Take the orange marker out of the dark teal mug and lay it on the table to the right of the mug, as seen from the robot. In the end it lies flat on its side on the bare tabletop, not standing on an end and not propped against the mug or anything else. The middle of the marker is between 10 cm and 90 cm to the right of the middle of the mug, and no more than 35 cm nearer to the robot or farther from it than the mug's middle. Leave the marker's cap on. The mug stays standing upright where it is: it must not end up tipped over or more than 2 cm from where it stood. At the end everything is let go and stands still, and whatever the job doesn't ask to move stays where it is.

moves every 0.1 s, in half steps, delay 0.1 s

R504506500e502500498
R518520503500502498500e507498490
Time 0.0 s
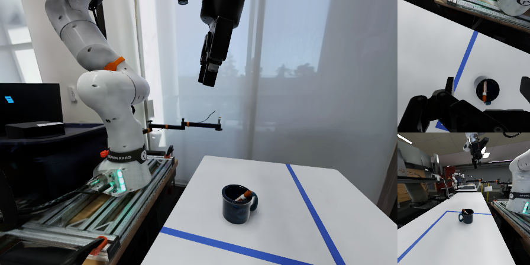C516 R502502338478597505490493599088e409426382

R540544506498504496500e517494477
R565574512498508492500e530492460
R585602521497514490500e543488447
R596626532495516490500e558488440
R601644542495520488500e572486439
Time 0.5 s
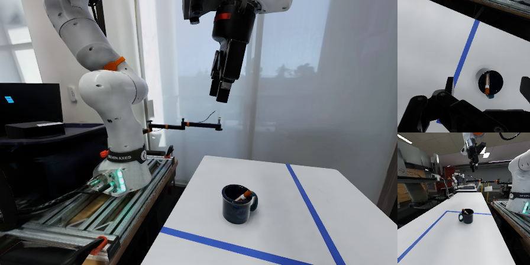C516 R511512340482598505493494600088e413425378

R599656554493522488500e583488443
R592660564491524487500e591490452
R581660571491526487500e598492462
R567656576491526485500e601494476
R553646577491528485500e599498488
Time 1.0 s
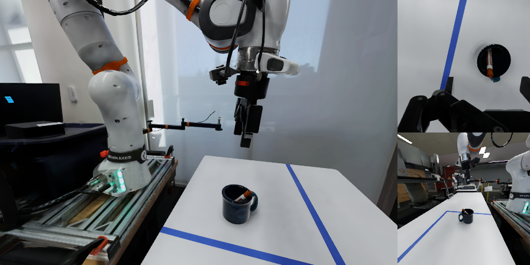C516 R529541352491600504505496600088e428423369

R541634574491528483500e596500500
R528618568491526483500e591502510
R518600559491524483500e581502519
R511582549493522484500e570504524
R506564540495518484500e558504525
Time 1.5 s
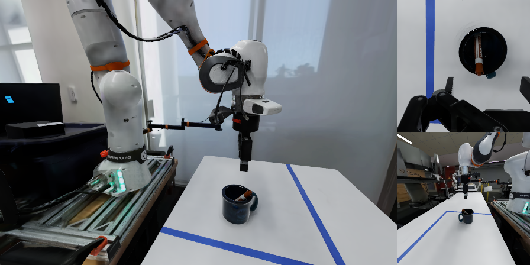C516 R535564366502600500520499598088e445422369

R506546528495516486500e543504521
R505530518495512490500e529502516
R504516508498508494500e517502509
R504506504500504496500
R504500500
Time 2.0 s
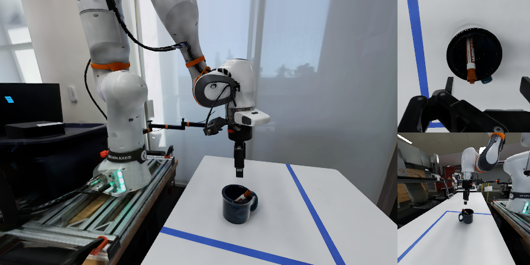C516 R535572371507600497527501596088e452423373

R504498502
R504498502
R504498504
R502500504
hold
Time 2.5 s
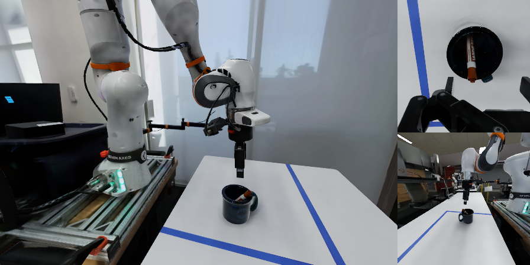C516 R536572370508600497528500596088e452423373

hold
hold
hold
hold
hold
R498524492500498500460
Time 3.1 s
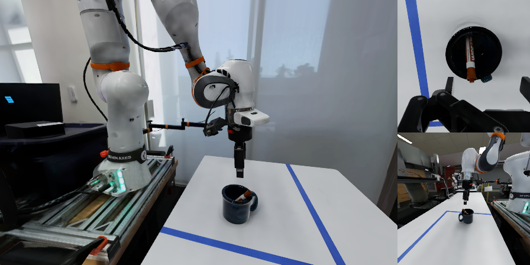C516 R536572371509600497528500596088e453423373

R495548484500496500460
R493576478498490500460
R494590472494488502460
R498594470490486503468e627546608
R498580472488486505476e607542582
